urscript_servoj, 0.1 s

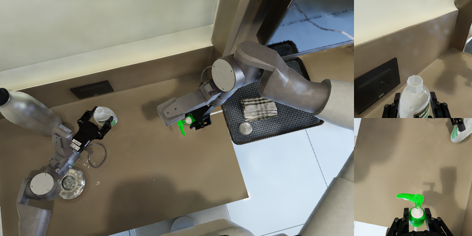R joints 101 50 -93 -109 34 42 73, 349 -94 272, -8 34 -94, 98 21 -1, 27. L joints 8 51 16 -108 -39 4 -21, 456 162 169, 68 -70 -23, -72 -70 0, 52. Camera 169 -10 1022, 25 -6 -97, -24 -97 0
servoj([1.7576, 0.8788, -1.6300, -1.9014, 0.5851, 0.7364, 1.2813]) # right
rq_move(155) # right
servoj([0.1434, 0.8985, 0.2789, -1.8870, -0.6814, 0.0680, -0.3710]) # left
rq_move(66) # left

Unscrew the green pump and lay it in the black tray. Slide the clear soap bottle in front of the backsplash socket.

servoj([1.7961, 0.9321, -1.6990, -1.9453, 0.5196, 0.7560, 1.2943]) # right
rq_move(255) # right
servoj([0.1359, 0.8397, 0.2663, -1.8909, -0.6735, 0.1055, -0.2594]) # left
rq_move(214) # left
